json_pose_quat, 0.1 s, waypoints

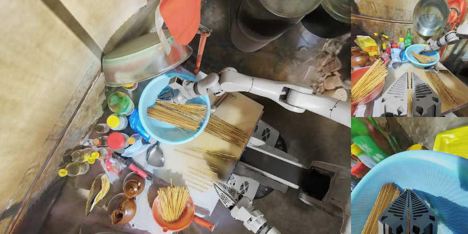R 779 -81 59, 62 36 -70, 12 -92 -37, 0. L 384 184 204, 83 -30 -46, -30 -95 8, 11. Camera 640 61 1379, 3 -6 -100, -92 -40 0
{"right": {"position": [0.779, -0.081, 0.059], "rotation": [0.196, -0.922, 0.006, -0.335], "gripper": 0.000}, "left": {"position": [0.384, 0.184, 0.204], "rotation": [0.114, 0.849, -0.109, 0.505], "gripper": 0.011}}

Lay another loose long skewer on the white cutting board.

{"right": {"position": [0.782, -0.091, 0.063], "rotation": [0.193, -0.917, 0.024, -0.349]}, "left": {"rotation": [0.116, 0.848, -0.107, 0.506], "gripper": 0.012}}
